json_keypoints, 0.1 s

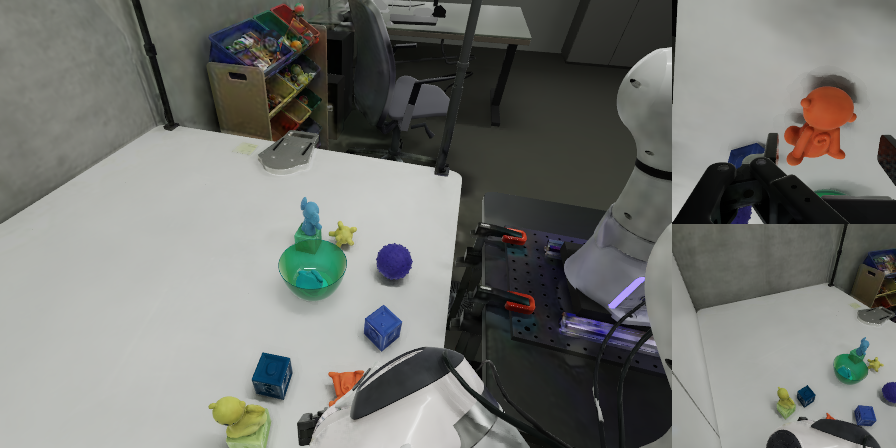R 391 325 82, 12 -52 -84, 93 37 -9, 74. Camera 347 554 663, 22 -73 -65, -96 -29 0
{"arm": {"points": [376.6, 387.5, 183.7, 347.9, 307.5, 86.8, 434.7, 341.9, 78.1]}}

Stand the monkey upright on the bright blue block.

{"arm": {"points": [385.8, 394.6, 177.8, 359.4, 311.9, 82.5, 448.0, 343.6, 77.1]}}
